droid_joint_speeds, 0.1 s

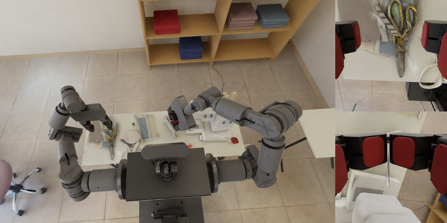R joints 59 96 121 90 -10 39 -76, 375 -54 216, 28 23 -93, 89 29 34, 2. L joints -149 -61 125 -111 -73 134 -65, 382 437 151, 0 0 -100, 0 -100 0, 106. Camera -104 -7 1280, 46 -2 -89, -7 -100 -2

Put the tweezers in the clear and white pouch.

[0.12, 0.61, -0.07, -0.19, -0.12, -0.21, 0.12, 1.00, 0.00, 0.00, 0.00, 0.00, 0.00, 0.00, 0.00, 0.00]
